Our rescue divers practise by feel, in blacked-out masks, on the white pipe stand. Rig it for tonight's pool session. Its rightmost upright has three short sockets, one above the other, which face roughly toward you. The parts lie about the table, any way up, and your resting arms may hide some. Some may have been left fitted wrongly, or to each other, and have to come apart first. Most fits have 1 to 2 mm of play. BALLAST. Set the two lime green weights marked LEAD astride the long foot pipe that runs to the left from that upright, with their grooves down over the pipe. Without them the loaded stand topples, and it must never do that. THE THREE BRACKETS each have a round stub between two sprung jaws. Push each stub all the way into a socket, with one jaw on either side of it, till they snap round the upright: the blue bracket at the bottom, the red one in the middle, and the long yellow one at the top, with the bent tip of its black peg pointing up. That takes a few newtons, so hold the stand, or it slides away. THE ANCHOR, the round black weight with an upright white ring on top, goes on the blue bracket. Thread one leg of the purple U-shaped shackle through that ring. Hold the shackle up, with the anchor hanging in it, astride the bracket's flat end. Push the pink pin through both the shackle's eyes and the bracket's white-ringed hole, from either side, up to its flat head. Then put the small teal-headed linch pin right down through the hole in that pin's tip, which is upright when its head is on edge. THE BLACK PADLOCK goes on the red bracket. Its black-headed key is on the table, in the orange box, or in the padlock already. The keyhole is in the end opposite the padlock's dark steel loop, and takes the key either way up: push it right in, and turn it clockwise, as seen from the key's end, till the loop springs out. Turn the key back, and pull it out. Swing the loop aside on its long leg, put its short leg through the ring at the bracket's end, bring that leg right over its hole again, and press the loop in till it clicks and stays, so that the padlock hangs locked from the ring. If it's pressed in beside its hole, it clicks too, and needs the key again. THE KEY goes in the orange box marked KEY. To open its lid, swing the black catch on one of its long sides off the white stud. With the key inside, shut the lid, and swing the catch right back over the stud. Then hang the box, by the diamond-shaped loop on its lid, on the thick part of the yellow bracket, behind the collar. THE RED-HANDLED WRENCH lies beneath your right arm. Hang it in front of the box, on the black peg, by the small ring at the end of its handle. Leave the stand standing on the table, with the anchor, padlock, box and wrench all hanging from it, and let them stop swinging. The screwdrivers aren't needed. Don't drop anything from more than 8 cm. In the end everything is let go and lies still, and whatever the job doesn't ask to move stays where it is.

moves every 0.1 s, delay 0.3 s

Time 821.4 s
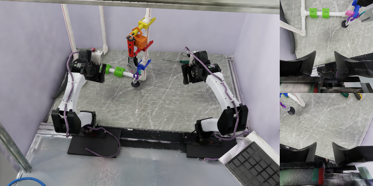C547 R568737491483570569597499524061 L445736497524570568595499468069

done
